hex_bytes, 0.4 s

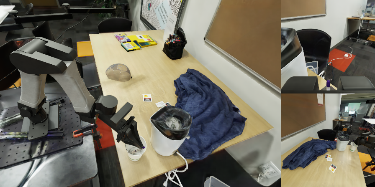R 38 527 225, 83 16 -54, -55 1 -84, 6. Camera 662, 5 72 70, 100 -7 0

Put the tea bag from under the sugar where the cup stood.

7FB80C7FB81980D802AAF
